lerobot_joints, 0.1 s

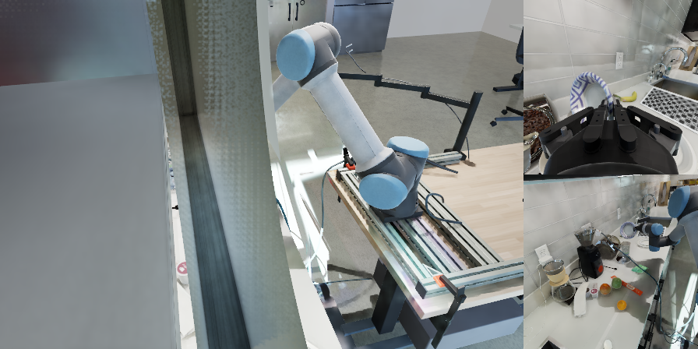R joints -230 -46 97 -218 -79 -6, 650 -501 232, 76 -62 -22, -62 -78 5, 8. Camera 631 762 774, -19 -79 -58, -97 24 0
{"j1.pos": -230.3, "j2.pos": -46.4, "j3.pos": 96.9, "j4.pos": -217.9, "j5.pos": -79.0, "j6.pos": -5.7, "grip.pos": 9}

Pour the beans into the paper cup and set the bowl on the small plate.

{"j1.pos": -235.1, "j2.pos": -44.4, "j3.pos": 92.5, "j4.pos": -204.0, "j5.pos": -76.0, "j6.pos": 8.1, "grip.pos": 9}
